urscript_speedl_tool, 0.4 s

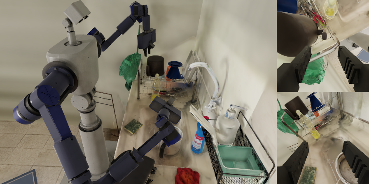R 157 588 743, 25 39 89, 83 39 -40, 44. L 62 467 1155, 7 99 7, -61 10 -79, 36. Camera 857, 0 56 83, 100 0 0

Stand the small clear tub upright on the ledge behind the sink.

speedl(in_tool([-0.219, 0.020, 0.278, 0.08, -0.88, -1.11]), a=5) # right
rq_move(117) # right
speedl(in_tool([0.000, 0.000, 0.000, 0.00, 0.00, 0.00]), a=5) # left
rq_move(141) # left
